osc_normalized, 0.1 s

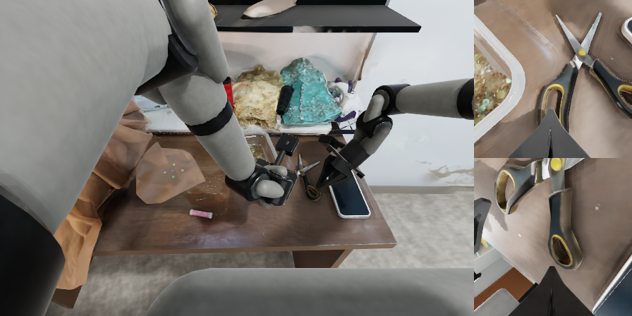R 435 -164 42, -26 60 -75, 4 -77 -63, 0. L 461 -61 38, 61 -37 -70, -53 -85 -2, 0. Base. Camera 62 58 527, 69 -1 -72, 0 -100 1

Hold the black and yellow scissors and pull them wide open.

[0.002, -0.002, 0.003, 0.000, 0.000, 0.000, 1.00, 0.006, 0.005, 0.006, 0.002, -0.003, 0.002, 1.00, 0.000, 0.000, 0.000]
